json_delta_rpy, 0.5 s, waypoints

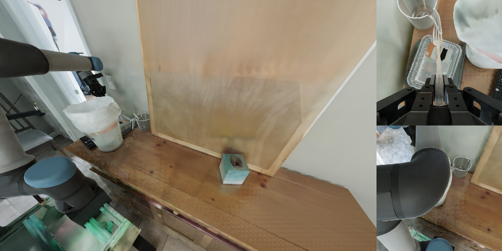R 452 365 278, 10 -36 -93, -98 -22 -2, 9. Camera 2 -562 639, 74 34 -58, 45 -89 5

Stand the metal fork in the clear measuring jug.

{"arm": {"position": {"x": 72.5, "y": -128.4, "z": 33.2}, "rotation": {"roll": 16.3, "pitch": -1.9, "yaw": 5.9}, "grip": 0.00}}
